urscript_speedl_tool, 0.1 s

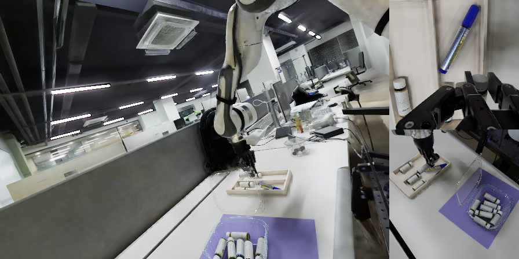R 155 333 721, 4 100 -1, -67 2 -74, 21. Camera 434, -3 6 100, 92 38 0

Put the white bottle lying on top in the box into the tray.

speedl(in_tool([-0.008, -0.016, 0.022, 0.00, 0.01, -0.05]), a=5)
rq_move(255)
